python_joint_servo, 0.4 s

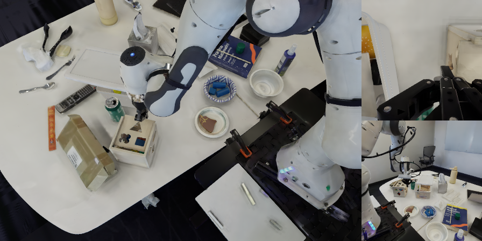R joints 12 39 16 -120 -25 157 8, 495 282 128, 0 1 -100, -61 79 0, 0. Camera 60 470 978, 35 -30 -89, -63 -78 1
arm.servo_j([0.202, 0.684, 0.271, -2.091, -0.435, 2.735, 0.147])
arm.gripper.move(0.000)

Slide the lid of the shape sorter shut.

arm.servo_j([0.225, 0.652, 0.271, -2.134, -0.438, 2.744, 0.180])
